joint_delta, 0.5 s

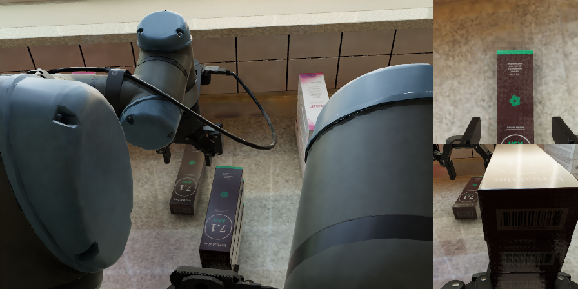R joints -14 -126 -135 4 28 76, 466 26 38, 89 -13 -44, -15 -99 0, 44. L joints -97 -126 -87 -48 90 2, 698 83 58, 17 -3 -98, -16 -99 0, 74. Camera -4 -6 756, 73 4 -69, 0 -100 -5

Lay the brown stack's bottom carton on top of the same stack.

R500489502509500500461 L500468484547500500496
